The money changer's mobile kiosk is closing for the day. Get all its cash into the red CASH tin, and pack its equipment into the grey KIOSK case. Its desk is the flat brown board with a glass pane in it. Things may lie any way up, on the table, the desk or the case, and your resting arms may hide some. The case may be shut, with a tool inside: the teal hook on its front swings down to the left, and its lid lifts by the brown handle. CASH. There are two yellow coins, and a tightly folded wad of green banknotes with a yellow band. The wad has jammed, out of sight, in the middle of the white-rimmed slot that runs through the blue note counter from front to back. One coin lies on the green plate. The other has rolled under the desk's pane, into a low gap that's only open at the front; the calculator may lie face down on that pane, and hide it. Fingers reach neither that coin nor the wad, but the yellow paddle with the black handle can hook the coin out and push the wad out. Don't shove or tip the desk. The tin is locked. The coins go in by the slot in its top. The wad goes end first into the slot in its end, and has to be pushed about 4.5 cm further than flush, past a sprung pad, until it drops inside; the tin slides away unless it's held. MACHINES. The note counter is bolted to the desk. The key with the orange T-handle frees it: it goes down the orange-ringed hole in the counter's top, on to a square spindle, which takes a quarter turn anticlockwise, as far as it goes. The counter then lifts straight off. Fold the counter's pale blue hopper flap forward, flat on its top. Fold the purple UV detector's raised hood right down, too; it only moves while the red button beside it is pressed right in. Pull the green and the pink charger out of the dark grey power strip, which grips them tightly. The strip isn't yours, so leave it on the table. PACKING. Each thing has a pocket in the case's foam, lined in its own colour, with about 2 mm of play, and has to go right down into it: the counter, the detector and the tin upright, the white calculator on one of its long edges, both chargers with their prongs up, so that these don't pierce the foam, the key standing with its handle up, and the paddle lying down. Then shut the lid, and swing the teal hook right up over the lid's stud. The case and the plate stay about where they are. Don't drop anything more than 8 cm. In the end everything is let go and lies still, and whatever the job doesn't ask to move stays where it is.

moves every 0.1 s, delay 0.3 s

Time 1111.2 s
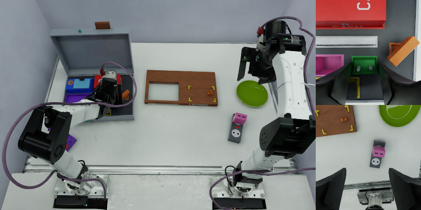C561 R590680374502593536597507477073 L451729383500571570600498501047

R531534493489515500500 L513474481500503499500
R521535490490511500500 L522479478501505498500
R511537487490507501500 L528485475501506498500
R504538483490504501500 L534489474502507498500
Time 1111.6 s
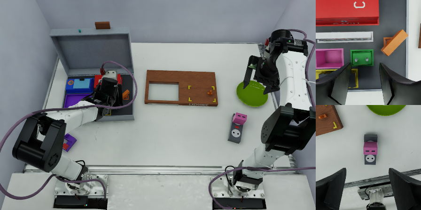C561 R598691371504597523593505464073 L455722380504569572600497498047

R497537483491501501500 L536494474502508498460
R492538483492499501500 L535497477502507498460
R488539482492497502500 L536497481504507497465
R491526488495498501500 L524496490504504497494
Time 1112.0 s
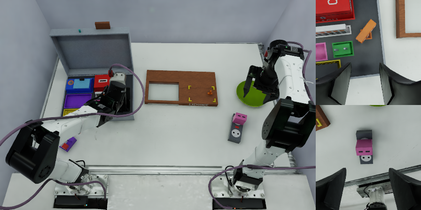C561 R599702366503599512592502461073 L466718373513566574599495487036

R491520491496497501500 L526496494505504496500
R492518492497496501500 L530496496505504496500
R489523487495496501500 L539498495506507496500
R491518488495496501500 L532499495504506497500
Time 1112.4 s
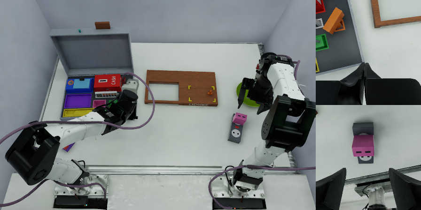C561 R596713362500600505593501463073 L476718367521564574597494478000

R495509493497498501500 L532496498505505496500
R499503498 L535493499506505495500
R500502498 L545493497507508495500
R500501496 L536491499505506495500
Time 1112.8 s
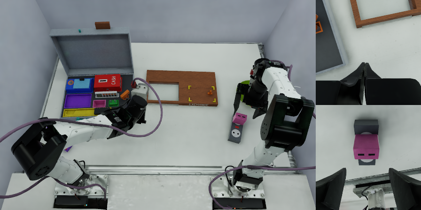C561 R593718359499600502594501467073 L486719364528561574595493470000

R500501495 L538487502506506494500
R500501495 L540484504508506493500
R500501495 L550486500508509493500
R500501496 L539488500507507495500
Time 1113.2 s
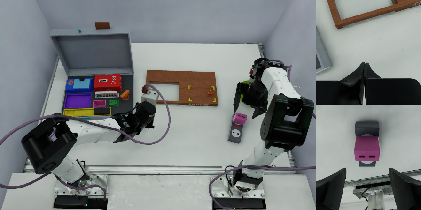C561 R593718360500600503594501467073 L496721361535559573592493462000

R500500497 L539486501507507495500
R500500497 L541484502508508494500
R500500497 L550485500508510494500
R500500498 L540487500507508495500
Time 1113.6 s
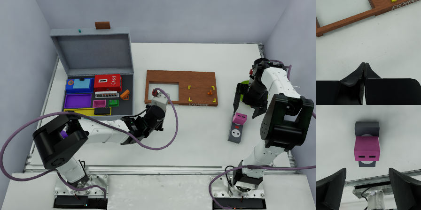C561 R593719360499600502594501467073 L507722359543555572588491454000

L540487499507508495500
L542486499507509494500
L551486497508511494500
L541486498506509495500
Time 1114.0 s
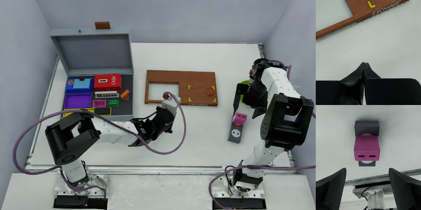C561 R593718359499600501594501467073 L519722357550550571584491446000

L541486497506510495500
L544485496506511494500
L553487494507513494500
L543489494505511495500
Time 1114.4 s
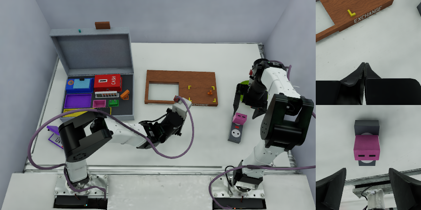C561 R593719359499600501594501467073 L529722355557545569579492440000

L543489493506511495500
L544486494506511495500
L553486493507513494500
L542487493505511495500
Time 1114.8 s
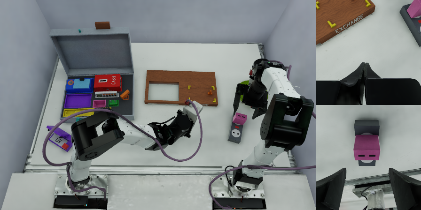C561 R593719359499600501594501467073 L540722353564541565573493432000

L542488492505512495500
L544488492506512495500
L553487492507514494500
L542489492505512495500
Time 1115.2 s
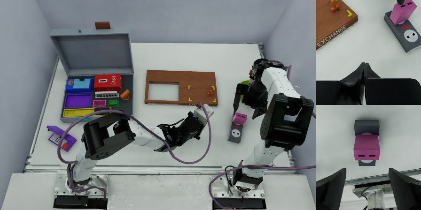C561 R593719359499600501594501467073 L552722350570536561567494426000

L542490494505513495500
L544490498506513495500
L553490500507514494500
L554496502507515495500
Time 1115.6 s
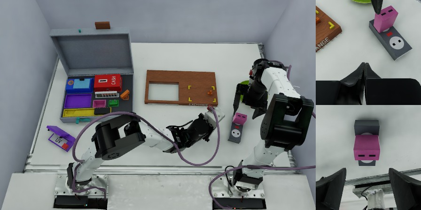C561 R593719359499600501594501467073 L563723348576532556560496420000

L549499502506514496500
L544499503506513496500
L530495502504510496500
L523497503503508497500
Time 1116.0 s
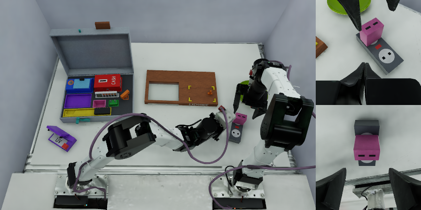C561 R593719359499600501594501467073 L577725350583526550552498414000

L519498504502506497500
L520498506502505497500
L517500505502505498500
L512498504502504498500
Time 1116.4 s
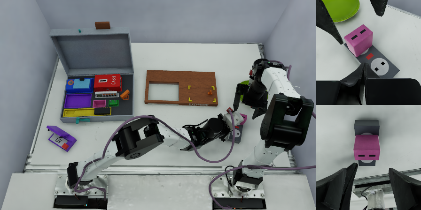C561 R593719359499600501594501467073 L585727350586523545546500411000

L510496504501504498500
L510495505501503498500
L511495505501503498500
L511496506501503498500
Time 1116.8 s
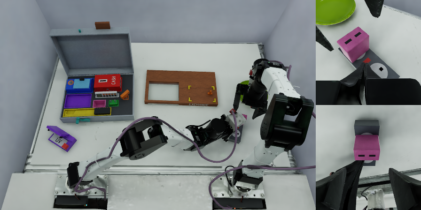C561 R593719359499600501594501467073 L588730350587523544545500411000

L510499506501503499500
L508497505501503499500
L506496505
L504494504
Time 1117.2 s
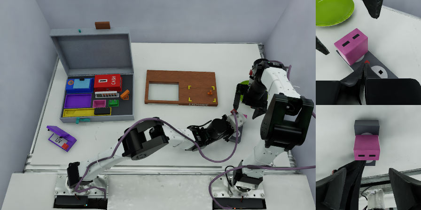C561 R593719359499600501594501467073 L590731350587522543544500410000

L504492505
L504492505
L504492505
L503494504
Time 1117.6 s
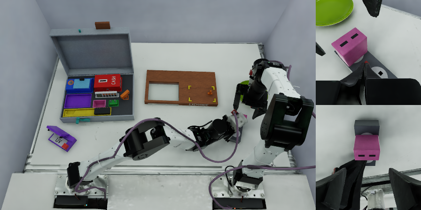C561 R593719359499600501594501467073 L590732350587522543544500410000

L501498504
L500502502
L500503500
L500502499
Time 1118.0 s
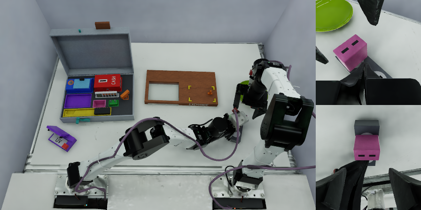C561 R593719359499600501594501467073 L591730352589520542543500410000

L499502499
hold
hold
hold
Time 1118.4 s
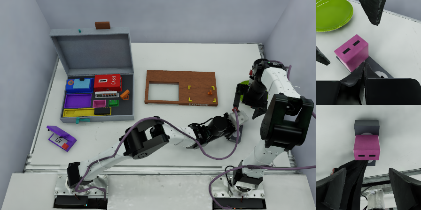C561 R593719359499600501594501467073 L591730352589521541542500409000

R500503499 L500503499
R499506499 L500505499
R498511498500499500500 L499508499
R498513500 L499510498
R499515503 L499510498
R500515505 L500509498
R500512507 L500505499
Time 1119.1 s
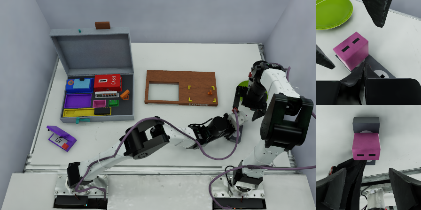C561 R593721356499600498594501467073 L591733352588522541542500409000

R500512507 L500505499
R500511506 L499507499
R499512505 L499508498
R499510505 L499509498
